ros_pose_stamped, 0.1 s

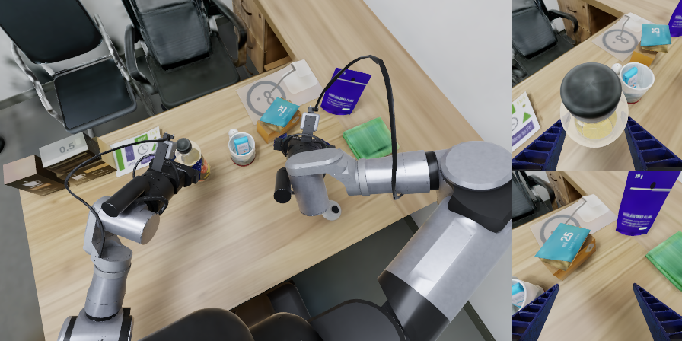R 420 -409 191, 63 -44 -64, -57 -82 0, 103. L 510 -76 195, 57 -58 -58, -71 -70 0, 69. Camera 164 -129 892, 30 -14 -94, -43 -90 -1
right_pose: {position: {x: 0.4202, y: -0.4086, z: 0.1908}, orientation: {x: 0.864, y: -0.273, z: 0.403, w: 0.128}}
right_gripper: {position: 0.1026}
left_pose: {position: {x: 0.5100, y: -0.0759, z: 0.1953}, orientation: {x: 0.820, y: -0.341, z: 0.423, w: 0.177}}
left_gripper: {position: 0.0687}

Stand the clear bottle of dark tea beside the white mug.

right_pose: {position: {x: 0.4204, y: -0.4086, z: 0.1907}, orientation: {x: 0.864, y: -0.272, z: 0.403, w: 0.128}}
right_gripper: {position: 0.1033}
left_pose: {position: {x: 0.5202, y: -0.1107, z: 0.1863}, orientation: {x: 0.815, y: -0.355, z: 0.419, w: 0.186}}
left_gripper: {position: 0.0534}
